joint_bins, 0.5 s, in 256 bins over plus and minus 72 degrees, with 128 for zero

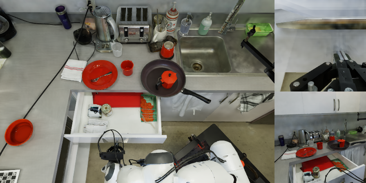R joints 64 58 -12 -104 -72 123 -23, 482 321 24, 71 -53 -47, -60 -80 0, 1. Camera 205 344 1286, 37 -27 -89, -59 -81 0

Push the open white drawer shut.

119 131 121 131 120 138 127 4
